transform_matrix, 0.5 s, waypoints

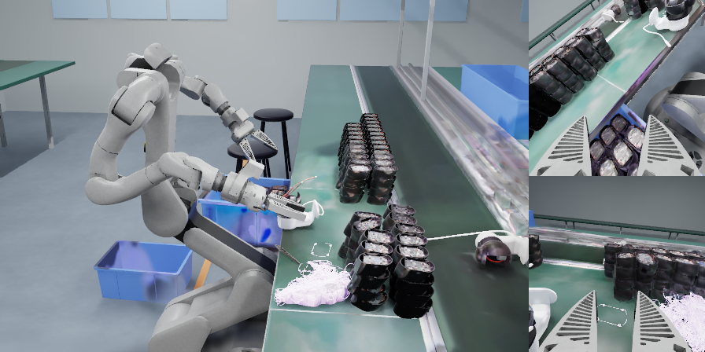R 484 -289 125, 94 3 -35, 7 -99 9, 66. L 317 316 98, 69 -29 -67, -65 -66 -38, 101. Camera 530 -1766 776, -10 93 -34, 99 10 0
right matrix: 0.346 0.065 0.936 0.484 0.103 -0.994 0.031 -0.289 0.933 0.086 -0.351 0.125; gripper: 0.066
left matrix: 0.330 -0.647 0.687 0.317 -0.696 -0.659 -0.285 0.316 0.637 -0.384 -0.668 0.098; gripper: 0.101

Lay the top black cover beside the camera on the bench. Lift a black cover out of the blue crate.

right matrix: 0.309 0.055 0.949 0.595 0.023 -0.998 0.050 -0.304 0.951 0.006 -0.310 0.140; gripper: 0.067
left matrix: 0.101 -0.966 0.240 0.262 -0.937 -0.173 -0.304 0.377 0.335 -0.194 -0.922 0.020; gripper: 0.102
